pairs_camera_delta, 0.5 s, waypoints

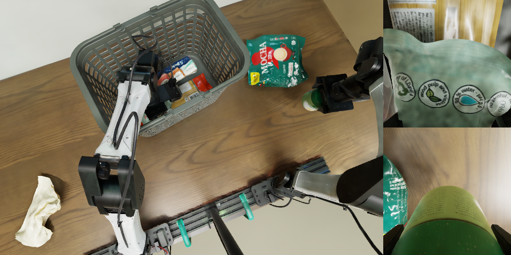R 404 -91 658, 0 8 100, 13 99 -8, 67. L -126 -63 725, -2 19 98, 49 86 -16, 55. Camera 776, 1 -21 -98

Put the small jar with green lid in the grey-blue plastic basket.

R: position x=+0 y=+0 z=+0 rotation rx=+0.2 ry=-0.1 rz=+0.0 grip=-40 | L: position x=-1 y=+1 z=+2 rotation rx=-0.1 ry=+0.0 rz=-0.3 grip=+39
